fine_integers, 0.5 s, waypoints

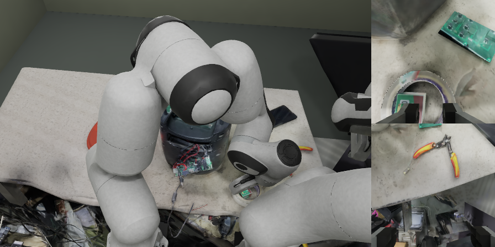R 324 -442 181, 0 0 -100, 98 -20 0, 77. L 214 -156 67, 24 14 -96, 52 -85 1, 23. Camera -315 5 971, 64 8 -77, 12 -99 0
32375,-44200,18125,-24287,-19916,20,7665,21392,-15554,6695,-29270,-8308,-4176,2318

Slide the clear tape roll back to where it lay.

32431,-44215,18081,-24284,-19923,28,7800,22673,-17816,5095,-29175,-8372,-4114,2655
